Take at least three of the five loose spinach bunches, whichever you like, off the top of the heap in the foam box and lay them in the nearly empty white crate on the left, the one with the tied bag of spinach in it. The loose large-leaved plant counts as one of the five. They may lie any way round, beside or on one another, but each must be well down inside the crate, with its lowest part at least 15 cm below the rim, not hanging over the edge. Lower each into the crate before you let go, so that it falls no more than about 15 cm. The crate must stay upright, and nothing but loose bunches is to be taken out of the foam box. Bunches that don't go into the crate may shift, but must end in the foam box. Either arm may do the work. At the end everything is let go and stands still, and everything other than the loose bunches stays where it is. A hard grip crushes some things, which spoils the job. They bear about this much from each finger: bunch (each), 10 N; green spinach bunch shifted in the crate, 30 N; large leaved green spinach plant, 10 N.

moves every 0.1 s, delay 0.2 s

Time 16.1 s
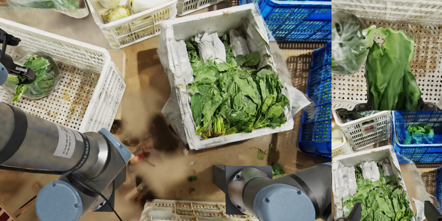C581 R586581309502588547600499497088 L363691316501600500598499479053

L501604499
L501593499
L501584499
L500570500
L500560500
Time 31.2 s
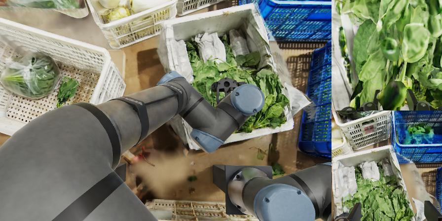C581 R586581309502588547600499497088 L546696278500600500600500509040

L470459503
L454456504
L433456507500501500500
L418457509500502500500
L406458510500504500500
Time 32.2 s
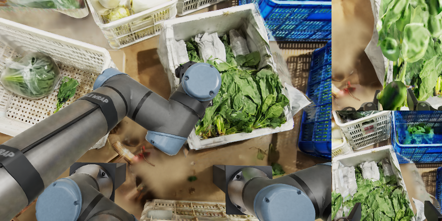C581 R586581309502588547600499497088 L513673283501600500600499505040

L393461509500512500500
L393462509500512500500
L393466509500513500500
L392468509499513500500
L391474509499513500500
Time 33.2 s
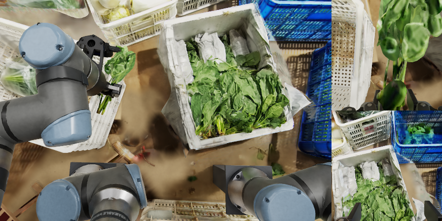C581 R586581309502588547600499497088 L447653291500600500598500480040

L386499511500506500500
L385500511500505500500
L387502511
L388504511
L397514510
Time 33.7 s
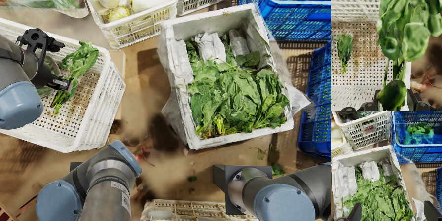C581 R586581309502588547600499497088 L413652295500600500596500473040

L406524509
L422542507
L437558506
L456577504
L472592502
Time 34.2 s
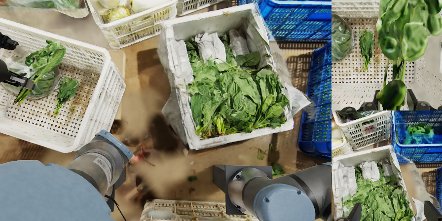C581 R586581309502588547600499497088 L381658299500600500596500471040

L485604500
L494610499
L498612498
L501613497
L502607497
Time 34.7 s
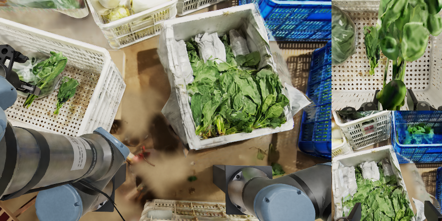C581 R586581309502588547600499497088 L374684300500600500596500471040

L503602497
L503592497
L503583498
L503570498
L501560499
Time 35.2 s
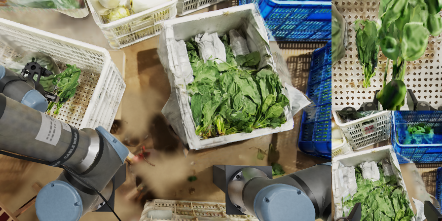C581 R586581309502588547600499497088 L374718299500600500596500471040

L501546499
L501536499
L501524499
L501514499
L501508499
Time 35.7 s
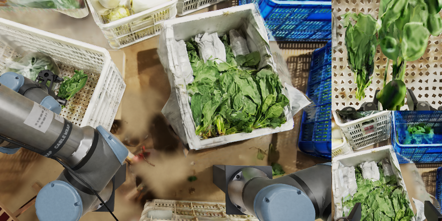C581 R586581309502588547600499497088 L374733299500600500596500471040

L501504499
L500502499
hold
hold
hold
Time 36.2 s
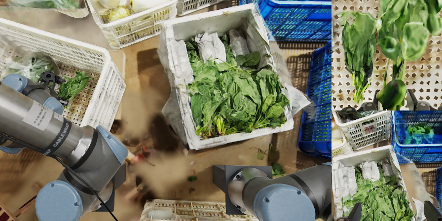C581 R586581309502588547600499497088 L374735299501600500596500471040

hold
L500499500500500500540
L500499500500500500540
L500498500500500500540
L500498500500500500540
L500498500500500500534
L500498500500500500520
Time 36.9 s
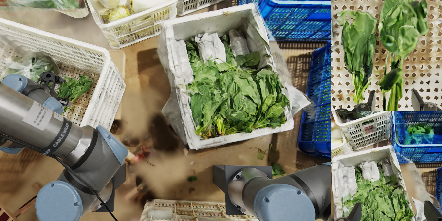C581 R586581309502588547600499497088 L374735299501600500596499471067

L501499500500500500507
L501499500500500500507
hold
L500493500
L500486500
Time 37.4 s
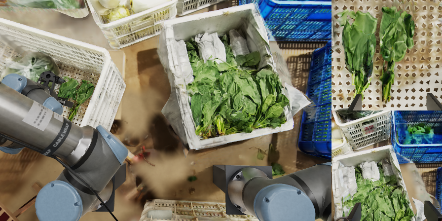C581 R586581309502588547600499497088 L374735299501600500596499471087

L500470501
L500457501
L500436500
L501420500
L501405500
L501394500
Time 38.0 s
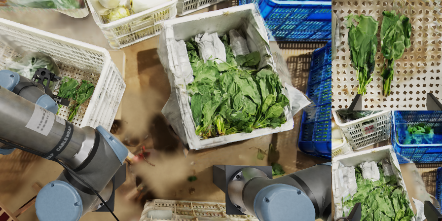C581 R586581309502588547600499497088 L374725299501600500596499471087

L501389499
L502385499
L507390500
L513396501
L529411503
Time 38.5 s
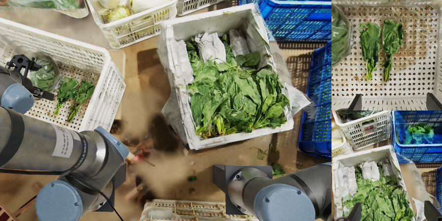C581 R586581309502588547600499497088 L374690299501600500596499471087

L542424505
L564443508
L581459511
L596476513500498500500
L606488514500497500500
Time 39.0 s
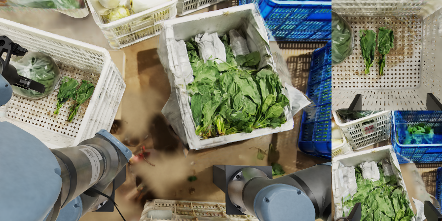C581 R586581309502588547600499497088 L386666301501600500596500471087

L612497514500495500500
L615501514500494500500
L616503514500493500500
L617504514500492500500
L617505514500491500500
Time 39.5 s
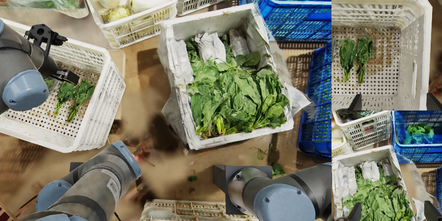C581 R586581309502588547600499497088 L415663305500600500597500475087

L617506514500490500500
L617508515500489500500
L617511515500488500500
L617515516500487500500
L617518516500487500500
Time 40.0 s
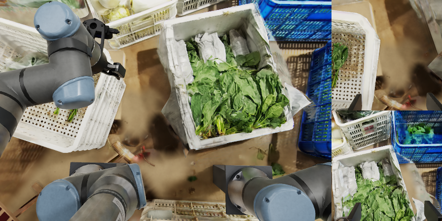C581 R586581309502588547600499497088 L454665310500600500599500485087

L617521516500487500500
L617523515500488500500
L617526515500488500500
L617527515500489500500
L617528515500489500500
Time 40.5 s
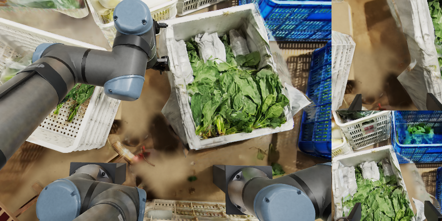C581 R586581309502588547600499497088 L485670314500600500600500498087

L617529515500490500500
L616529514500491500500
L616529514500492500500
L613529514500494500500
L610528513500495500500
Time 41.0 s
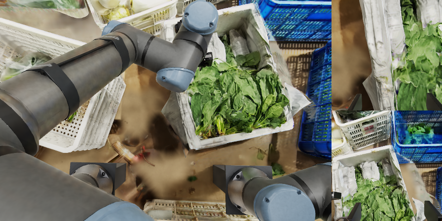C581 R586581309502588547600499497088 L523679319500600500600500509087

L600526512500497500500
L592524511
L578521509
L566518507
L551514505
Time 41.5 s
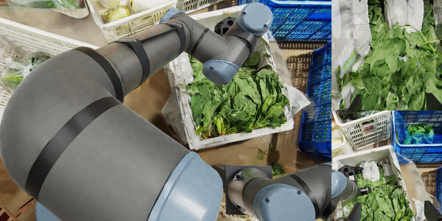C581 R586581309502588547600499497088 L551686323500600500599500513087

L539511504
L526508503
L516506502
L509504501
L505503500
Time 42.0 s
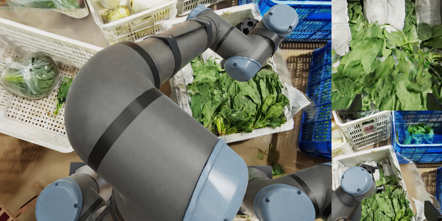C581 R586581309502588547600499497088 L566689325500600500599500514087

L503502500
L501502500
hold
hold
hold
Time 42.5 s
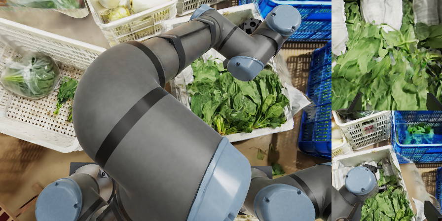C581 R586581309502588547600499497088 L568690325500600500599500514087

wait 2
L501505502
L503511504
L503524505
L504534506
L503540506
L502543504
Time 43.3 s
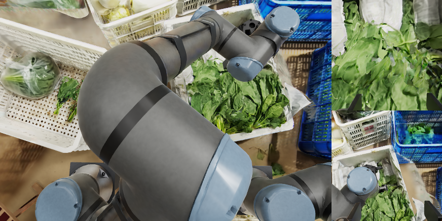C581 R586581309502588547600499497088 L568694325500600500599500513087

L501540503
L500536502
L497532499
L494528497
L488521493
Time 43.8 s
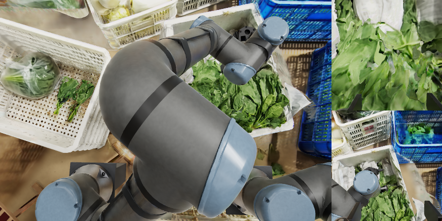C581 R586581309502588547600499497088 L569705326500600500599500513087

L484515491
L482509487
L483505483
L488500480
L492499477
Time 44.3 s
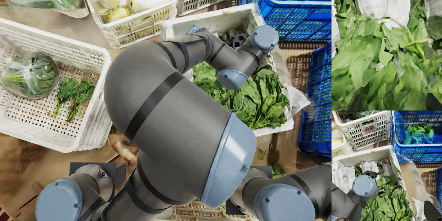C581 R586581309502588547600499497088 L565711324500600500599500513087

L496498475
L499498473
L502498473
L503498473
L505498475
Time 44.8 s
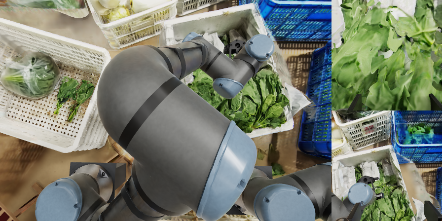C581 R586581309502588547600499497088 L563711316500600500599500514087

L505498478
L505498484
L503499490
L502499494
L501499497
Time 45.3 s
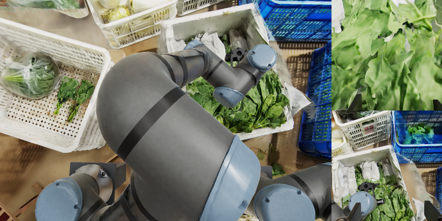C581 R586581309502588547600499497088 L564711310500600500599500514087

L501498499
L501498499
L501498500
hold
hold
hold
